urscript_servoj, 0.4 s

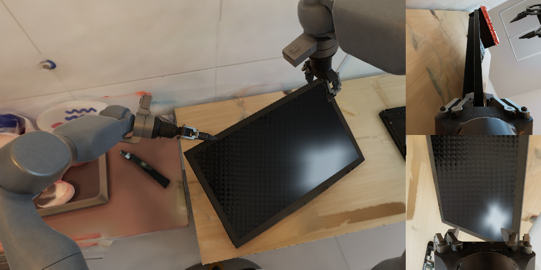R joints -99 -73 41 78 47 4 -72, 521 -367 297, -7 -35 -94, 94 29 -17, 75. L joints 140 70 -60 -65 -134 25 70, 495 -48 172, -24 -93 -29, -43 -17 89, 19. Camera 129 56 927, 45 -9 -89, -19 -98 0
servoj([-1.7311, -1.2716, 0.7229, 1.3539, 0.8129, 0.0785, -1.2613]) # right
rq_move(70) # right
servoj([2.4516, 1.2270, -1.0399, -1.1354, -2.3453, 0.4341, 1.2226]) # left
rq_move(209) # left

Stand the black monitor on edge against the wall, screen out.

servoj([-1.7444, -1.2699, 0.7142, 1.3339, 0.8092, 0.0706, -1.2577]) # right
rq_move(71) # right
servoj([2.3763, 1.2318, -1.0439, -1.1865, -2.3212, 0.4061, 1.1751]) # left
rq_move(255) # left
